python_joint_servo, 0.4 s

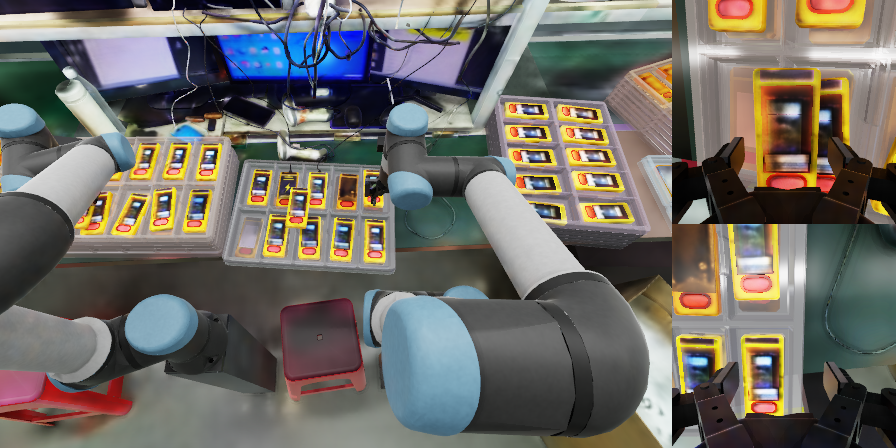R joints -183 -109 137 -118 -90 2, 315 -187 142, 0 0 -100, -9 -100 0, 68. L joints -161 -94 126 -128 -77 19, 339 622 150, 1 23 -97, 1 -97 -23, 68. Camera -171 -40 925, 48 -1 -88, -3 -100 0
right.servo_j([-3.191, -1.898, 2.386, -2.056, -1.574, 0.039])
right.gripper.move(0.068)
left.servo_j([-2.806, -1.635, 2.205, -2.233, -1.350, 0.332])
left.gripper.move(0.068)

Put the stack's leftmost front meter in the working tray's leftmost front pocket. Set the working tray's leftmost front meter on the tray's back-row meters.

left.servo_j([-2.798, -1.618, 2.212, -2.252, -1.352, 0.337])
